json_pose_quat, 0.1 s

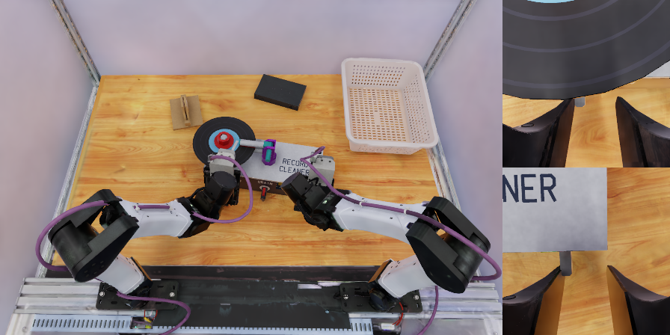R 257 -149 51, 70 -14 -70, -17 -99 2, 42. L 298 91 65, 85 -18 -50, -19 -98 3, 42. Camera -171 17 974, 50 1 -87, 1 -100 0
{"right": {"position": [0.257, -0.149, 0.051], "rotation": [0.044, 0.919, -0.075, 0.385], "gripper": 0.042}, "left": {"position": [0.298, 0.091, 0.065], "rotation": [0.059, 0.863, -0.077, 0.496], "gripper": 0.042}}

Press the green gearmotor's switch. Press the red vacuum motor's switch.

{"right": {"position": [0.253, -0.134, 0.069], "rotation": [0.021, 0.916, -0.084, 0.391]}, "left": {"position": [0.285, 0.112, 0.068], "rotation": [0.031, 0.864, -0.073, 0.497]}}
